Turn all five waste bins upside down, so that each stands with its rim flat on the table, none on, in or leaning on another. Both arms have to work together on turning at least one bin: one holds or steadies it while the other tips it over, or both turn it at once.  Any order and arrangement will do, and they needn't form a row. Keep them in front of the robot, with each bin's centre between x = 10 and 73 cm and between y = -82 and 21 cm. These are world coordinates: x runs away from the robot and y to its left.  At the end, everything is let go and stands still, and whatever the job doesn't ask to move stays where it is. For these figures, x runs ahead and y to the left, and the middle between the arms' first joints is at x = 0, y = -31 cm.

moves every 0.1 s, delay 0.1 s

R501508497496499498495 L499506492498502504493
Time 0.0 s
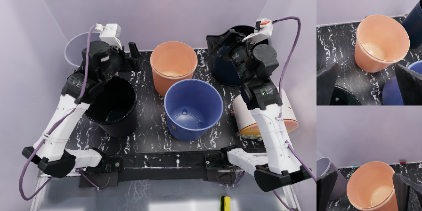C562 R556614376477491597589539525088 L478628369536525590593478469088

R501515493492499495495 L499512484495504508493
R502526488487498492488 L497521473492508513482
R503532483483496489492 L494525464491510517487
R503522483487496490494 L493518469493509514490
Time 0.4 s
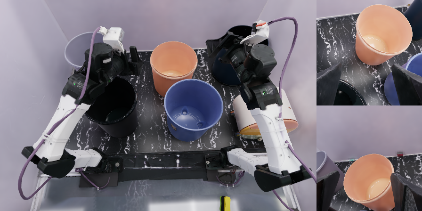C562 R556621375477501597590537521078 L478633365537533587593482467073

R504520479487496489492 L492518465493511516487
R505520478486495489492 L492522464491512517487
R504515480489496491494 L494518471493510515491
R505519479487495490491 L492518467492511516492
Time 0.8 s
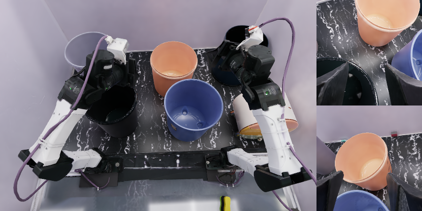C562 R558630371475519595593532518068 L477640356539547580592492461056

R505524478485495489492 L490517465492512516492
R505517482488495490494 L490511470494510513494
R506521481486495490492 L489514467493512514500
R506525481484494489492 L487516465492513516500
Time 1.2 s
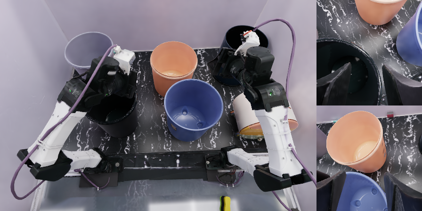C562 R559638365474535590595526518059 L475647347538559571588500452048

R505520484487495491494 L490512472494511513500
R506522482486495490500 L490511473494510512500
R507524479484494489500 L490509476495509511500
R509526476481494488500 L491505481496507508500
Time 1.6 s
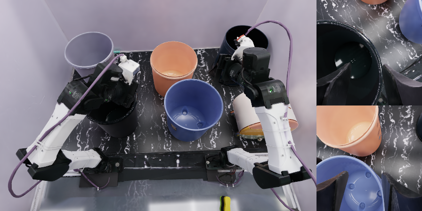C562 R561646361474551582596520518052 L473653339536570562582507444048

R510527476481493488500 L493500488498505505500
R508521480485494491500 L495496494500503502500
R508518481486495492500 L497494496
R507512483489495493500 L498494497
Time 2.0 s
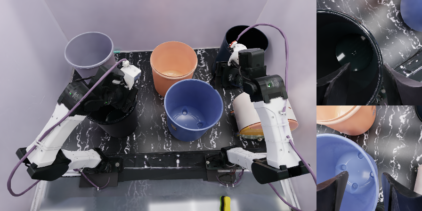C562 R563654355477568570597513519052 L472655336535574558580509440048

R506510485490495494500 L498494498
R506508487491496495500 L499494498
R505505490493497496500 L499495499
R504502492495497497500 L500498499
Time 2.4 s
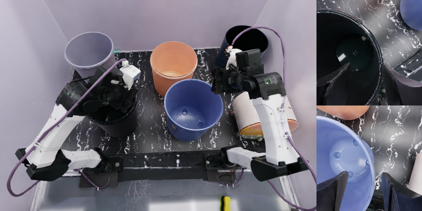C562 R565659351480576561597509521052 L472654335535573558579510439048

R503501493496497497500
R503501493496497497500
R504502493495497497500
R503501494495497497500
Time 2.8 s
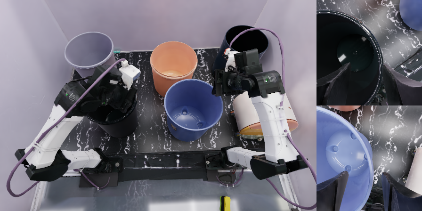C562 R566661349481580557597507522052 L472653335536573558578510439048

R503499495497498498500
R502496497
R502495498
R502494499
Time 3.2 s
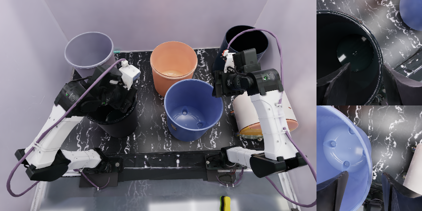C562 R566663348482583553597506523052 L472653335536573558578510439048

R501494499
R501494499
R500497499
hold
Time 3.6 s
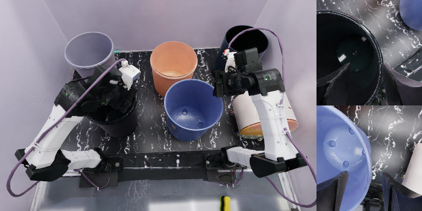C562 R567662348482582554597506524052 L472653335536573558578510439048

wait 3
R499509501
R498519501
R498534501
R496542501
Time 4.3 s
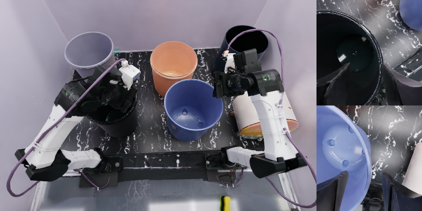C562 R567665347482584552597506524052 L472653335536573558578510439048

R496530503504500501500
R495523507506500501500
R494519509507500501500
R494516508505500501460
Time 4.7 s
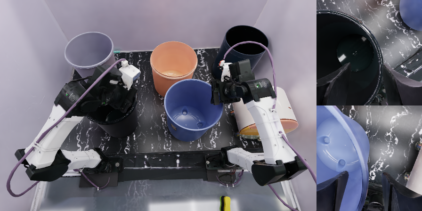C562 R567675346482585550597506524052 L472653335536573558578510439048

R496510506504501501460
R497502507504501501460
R497501505504501501486
R497502503503501500492
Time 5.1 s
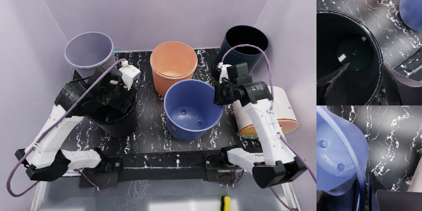C562 R567678347482584551597506525009 L472653335536573558578510439048

R498502503503501500492
R498502503502501500492
R494490505503501503492
R491478506504501506492
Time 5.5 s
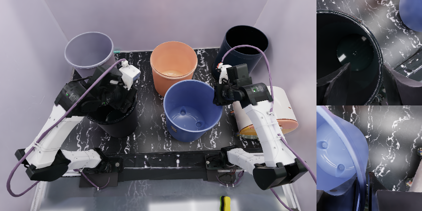C562 R566678346481583553597507525010 L472653335536573558578510439048

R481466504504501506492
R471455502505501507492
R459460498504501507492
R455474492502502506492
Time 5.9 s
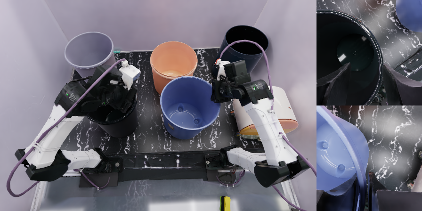C562 R561672348478580556596507527009 L472653335536573558578510439048

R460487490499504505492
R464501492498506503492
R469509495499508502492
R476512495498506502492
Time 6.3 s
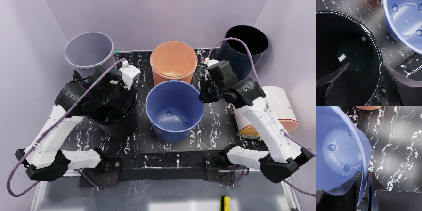C562 R547668345474578558595510529009 L472653335536573558578510439048

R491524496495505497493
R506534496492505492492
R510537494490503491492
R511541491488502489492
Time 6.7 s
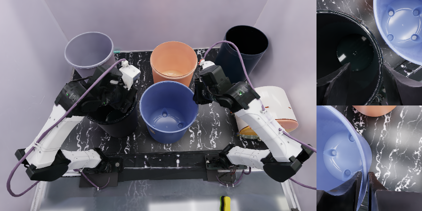C562 R542669346474574562596512526009 L472653335536573558578510439048

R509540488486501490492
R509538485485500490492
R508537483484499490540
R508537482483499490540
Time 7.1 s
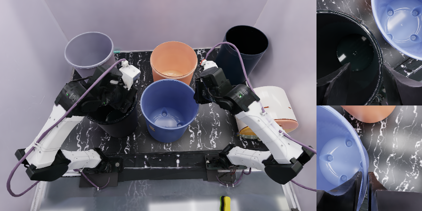C562 R543669347476571566596511524011 L472653335536573558578510439048

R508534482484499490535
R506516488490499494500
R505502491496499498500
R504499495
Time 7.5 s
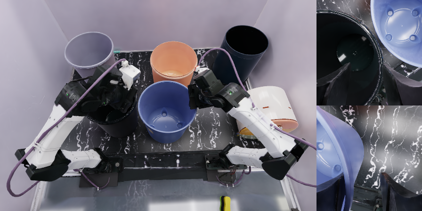C562 R544679344482582554597506524048 L472653335536573558578510439048

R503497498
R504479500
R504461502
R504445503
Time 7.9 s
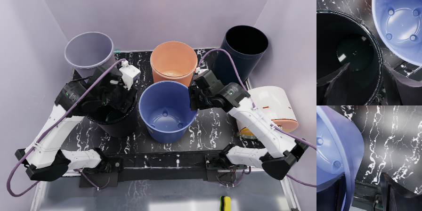C562 R544678342482583552597506525048 L472653335536573558578510439048

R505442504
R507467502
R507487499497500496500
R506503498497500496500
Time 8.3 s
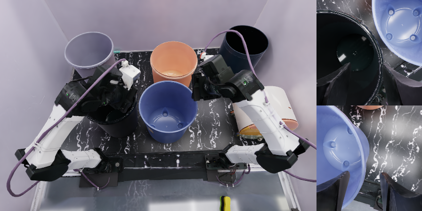C562 R544660343479581555597508524048 L472653335536573558578510439048

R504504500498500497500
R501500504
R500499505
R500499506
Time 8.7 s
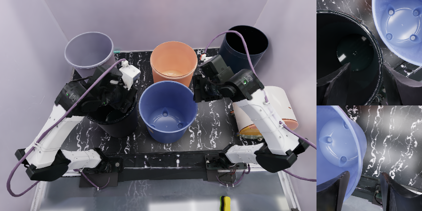C562 R546662342481583553597506524048 L472653335536573558578510439048

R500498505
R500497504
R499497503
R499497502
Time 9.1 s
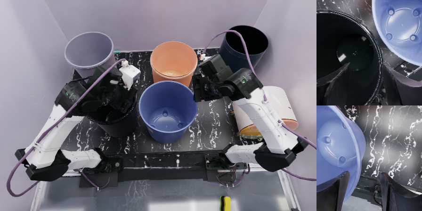C562 R546662342482583552597505524048 L472653335536573558578510439048

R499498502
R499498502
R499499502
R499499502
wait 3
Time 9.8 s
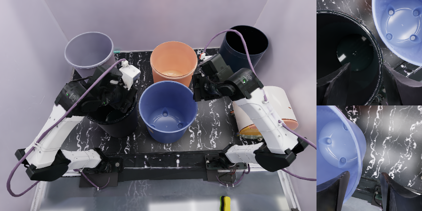C562 R545661343481583553597506525048 L472653335536573558578510439048

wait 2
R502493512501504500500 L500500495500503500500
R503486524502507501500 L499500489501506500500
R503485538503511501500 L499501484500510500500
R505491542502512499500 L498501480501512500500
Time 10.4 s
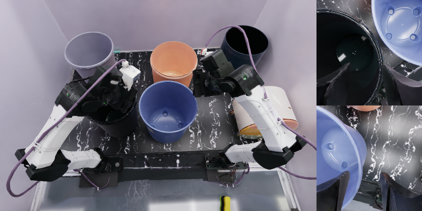C562 R545658348482581556598507521048 L472654334536574557578510438048

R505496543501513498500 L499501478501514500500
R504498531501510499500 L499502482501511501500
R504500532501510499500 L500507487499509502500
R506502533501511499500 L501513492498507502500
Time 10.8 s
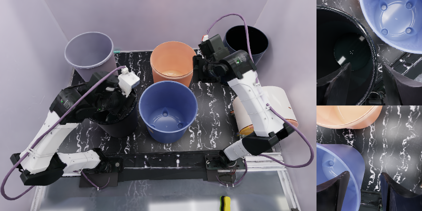C562 R546656361489580559599506510048 L472654329542573554572510431048

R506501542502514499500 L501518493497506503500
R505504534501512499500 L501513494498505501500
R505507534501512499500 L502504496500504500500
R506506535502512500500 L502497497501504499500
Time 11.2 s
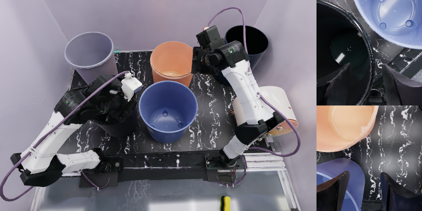C562 R547657372497580560600504500048 L472660328541576549569509428048

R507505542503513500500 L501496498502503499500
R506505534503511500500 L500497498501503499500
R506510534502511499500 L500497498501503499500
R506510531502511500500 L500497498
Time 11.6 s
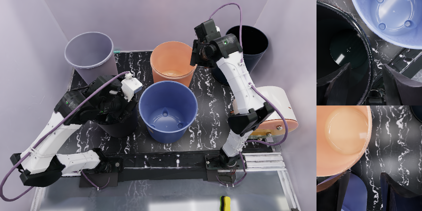C562 R548660383503579562599504490048 L472660327543576549568509427048

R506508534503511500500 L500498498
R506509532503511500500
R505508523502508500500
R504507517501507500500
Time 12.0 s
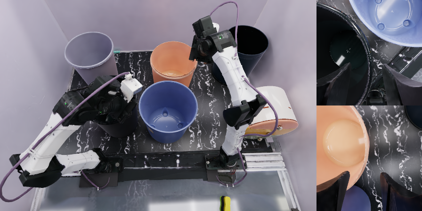C562 R549663393509578562598503482048 L472659327544575549566509426048

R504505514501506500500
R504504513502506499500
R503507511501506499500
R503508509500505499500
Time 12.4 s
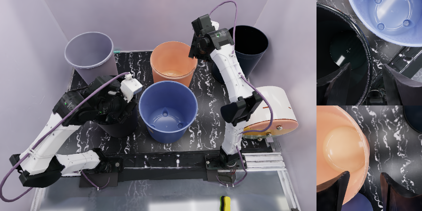C562 R550664397511577563598504479048 L472659327544575549566509426048

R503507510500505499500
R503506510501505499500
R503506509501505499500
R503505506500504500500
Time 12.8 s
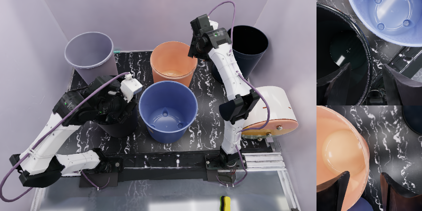C562 R550666400513577563597503476048 L472659327544575549566509426048

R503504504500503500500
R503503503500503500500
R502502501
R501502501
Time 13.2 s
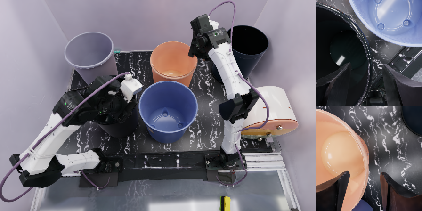C562 R551666401514576563597503475048 L472659327544575549566509426048

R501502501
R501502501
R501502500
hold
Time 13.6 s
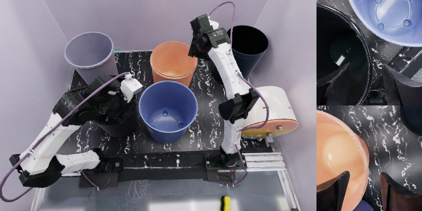C562 R551667401515576563596503474048 L472659327544575549566509426048

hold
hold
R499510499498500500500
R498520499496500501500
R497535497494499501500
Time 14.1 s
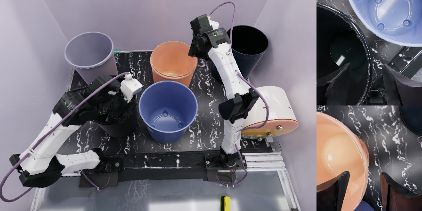C562 R551667401516576563596503473048 L472659327544575549566509426048

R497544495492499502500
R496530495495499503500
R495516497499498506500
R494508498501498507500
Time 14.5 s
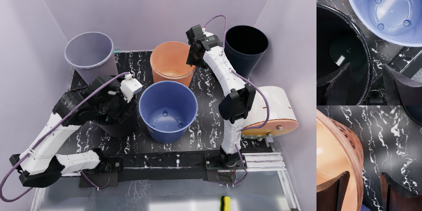C562 R551683400518582554596497472048 L472659327544575549566509426048

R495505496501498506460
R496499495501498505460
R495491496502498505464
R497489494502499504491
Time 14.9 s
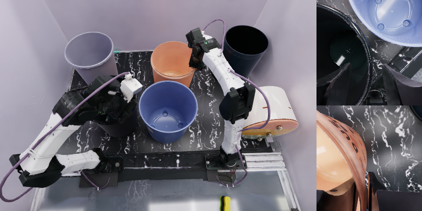C562 R550687401515583553596500472009 L472659327544575549566509426048

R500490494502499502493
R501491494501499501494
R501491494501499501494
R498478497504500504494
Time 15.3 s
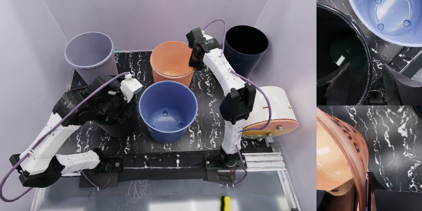C562 R549687401514583554596502472007 L472659327544575549566509426048

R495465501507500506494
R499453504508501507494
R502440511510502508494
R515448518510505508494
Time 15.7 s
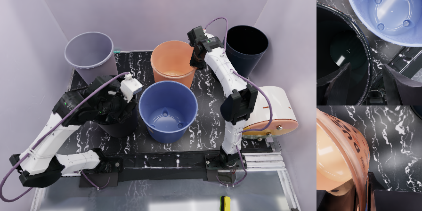C562 R550681399514583555596502472007 L472659327544575549566509426048

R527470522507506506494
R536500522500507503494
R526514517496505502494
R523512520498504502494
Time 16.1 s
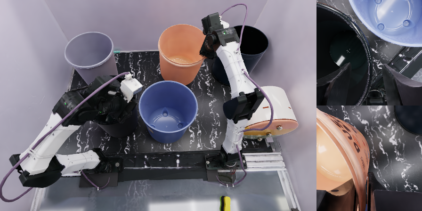C562 R561668404516578560593509464007 L472659327544575549566509426048

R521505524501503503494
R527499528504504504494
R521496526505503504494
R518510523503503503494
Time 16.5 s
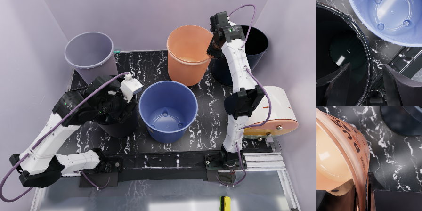C562 R571671407520580556591507458007 L472659327544575549566509426048

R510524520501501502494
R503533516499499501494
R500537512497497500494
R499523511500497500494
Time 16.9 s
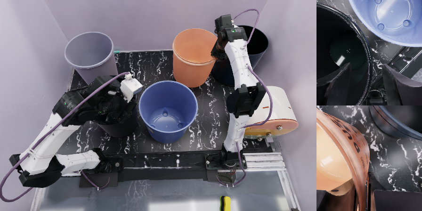C562 R577680408523583550589503455007 L472659327544575549566509426048

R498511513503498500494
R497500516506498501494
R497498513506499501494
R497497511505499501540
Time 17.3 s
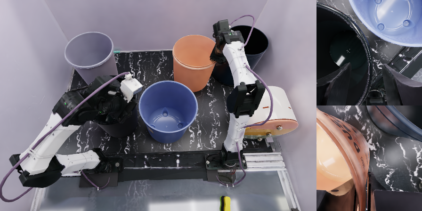C562 R577685408523585548590500456007 L472659327544575549566509426048

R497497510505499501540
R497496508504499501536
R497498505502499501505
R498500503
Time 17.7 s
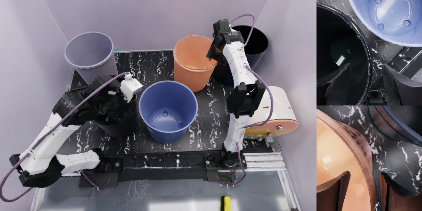C562 R577685410523583551590503456047 L472659327544575549566509426048

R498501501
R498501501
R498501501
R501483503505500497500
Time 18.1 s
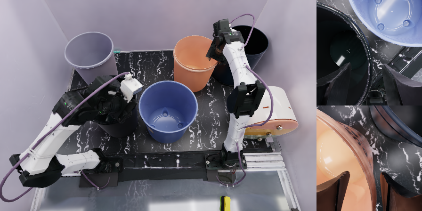C562 R577684410522583552590503456048 L472659327544575549566509426048

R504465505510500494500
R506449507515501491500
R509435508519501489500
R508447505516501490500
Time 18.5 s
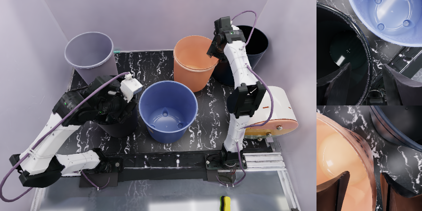C562 R578678412524579557590504456048 L472659327544575549566509426048

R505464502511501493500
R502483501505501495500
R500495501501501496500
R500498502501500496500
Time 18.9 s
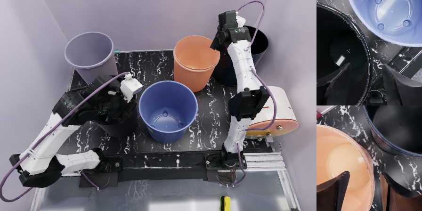C562 R579667413528571565590505456048 L472659327544575549566509426048

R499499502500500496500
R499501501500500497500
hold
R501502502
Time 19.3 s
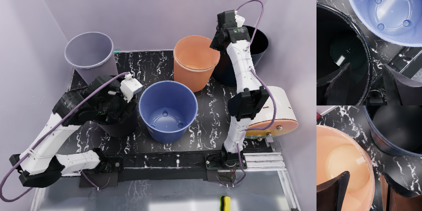C562 R579667413529569566590503456048 L472659327544575549566509426048

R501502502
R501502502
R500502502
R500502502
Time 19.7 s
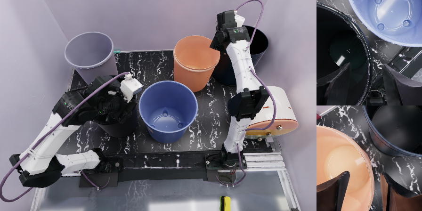C562 R579666413530569566590503456048 L472659327544575549566509426048

R500503501
R497501490497500505500 L499510501
R495499479495499509500 L498519502
R491498464492500515507 L498531502
R487495451490500519507 L500538505
R488491446491501520505 L503535508
R489492441490502521505 L505529509
